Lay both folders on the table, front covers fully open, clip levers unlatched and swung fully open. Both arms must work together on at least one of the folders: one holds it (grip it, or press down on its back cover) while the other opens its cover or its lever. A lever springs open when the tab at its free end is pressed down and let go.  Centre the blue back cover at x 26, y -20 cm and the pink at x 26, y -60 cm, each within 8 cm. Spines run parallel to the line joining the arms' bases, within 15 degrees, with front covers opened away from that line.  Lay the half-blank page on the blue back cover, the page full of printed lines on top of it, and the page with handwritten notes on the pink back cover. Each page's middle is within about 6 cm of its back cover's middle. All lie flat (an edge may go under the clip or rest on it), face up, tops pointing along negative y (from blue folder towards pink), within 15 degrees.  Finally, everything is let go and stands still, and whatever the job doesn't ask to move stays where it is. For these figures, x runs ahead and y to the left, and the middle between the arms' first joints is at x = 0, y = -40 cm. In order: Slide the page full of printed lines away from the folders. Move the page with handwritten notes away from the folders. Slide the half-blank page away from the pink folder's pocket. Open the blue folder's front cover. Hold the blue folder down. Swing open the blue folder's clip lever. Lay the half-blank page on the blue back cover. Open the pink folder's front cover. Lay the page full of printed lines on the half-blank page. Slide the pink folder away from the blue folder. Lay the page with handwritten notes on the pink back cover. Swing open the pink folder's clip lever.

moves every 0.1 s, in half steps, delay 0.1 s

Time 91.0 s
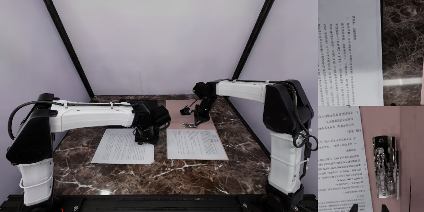C540 R552631366484599503519501598024 L485627334502597525600498499038

R455500517495608493500 L316476504503496506500
R460512520493610492500 L325482504506498505500
R463524519491610491500 L334482507508500502500
R468528515489608490500 L335480505509502500500
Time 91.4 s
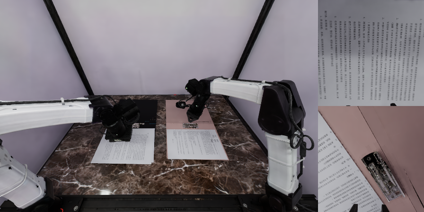C540 R544628369488599509560501580024 L455621333498596526600500505038

R476524512491588491500 L333480506508502502500
R484520510493570492500 L334482502506504501500
R497518505496546491500 L336486499504508502500
R504520502497530492500 L337490492501510503500
